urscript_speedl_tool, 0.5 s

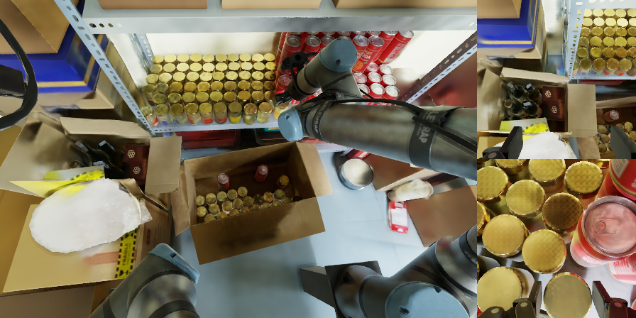R 193 590 514, -17 91 37, 91 0 42, 55. L -327 233 199, -6 87 49, 99 1 10, 87. Camera 1026, 4 91 42, 100 -4 0

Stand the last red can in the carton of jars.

speedl(in_tool([0.008, -0.001, -0.020, 0.00, 0.00, 0.00]), a=5) # right
rq_move(93) # right
speedl(in_tool([0.000, 0.000, 0.000, 0.00, 0.00, 0.00]), a=5) # left
rq_move(1) # left
